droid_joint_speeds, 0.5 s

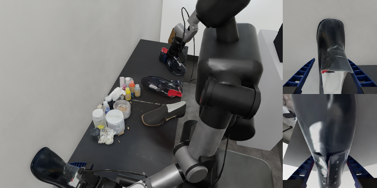R joints -48 -98 97 -101 131 -24 6, 265 -554 36, 22 -21 -95, 70 72 0, 87. L joints -12 21 36 -59 -60 -38 24, 506 481 127, 100 0 -4, 0 -100 -1, 102. Camera 122 687 922, 20 -67 -71, -96 -29 0

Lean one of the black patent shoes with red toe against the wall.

[-0.15, -0.15, -0.02, 0.01, -0.66, 0.02, -0.30, 0.56, 0.43, 0.19, -0.19, -0.60, -0.05, -0.02, -0.64, 0.00]
